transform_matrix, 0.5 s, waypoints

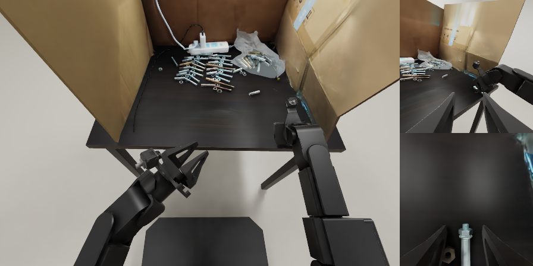R 538 -271 17, 58 -13 -80, 0 -99 16, 45. L 388 26 180, 67 -73 11, -73 -63 24, 35. Base. Camera 220 25 555, 50 0 -87, -1 -100 0
right matrix: 0.814 -0.003 0.581 0.538 0.091 -0.987 -0.132 -0.271 0.574 0.160 -0.803 0.017; gripper: 0.045
left matrix: 0.104 -0.734 0.671 0.388 0.246 -0.635 -0.733 0.026 0.964 0.241 0.115 0.180; gripper: 0.035
base: 0.000 0.000 0.000

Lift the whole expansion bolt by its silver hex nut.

right matrix: 0.812 -0.003 0.583 0.538 0.091 -0.987 -0.132 -0.270 0.576 0.160 -0.802 0.019; gripper: 0.000
left matrix: 0.103 -0.734 0.671 0.389 0.244 -0.636 -0.733 0.026 0.964 0.239 0.113 0.180
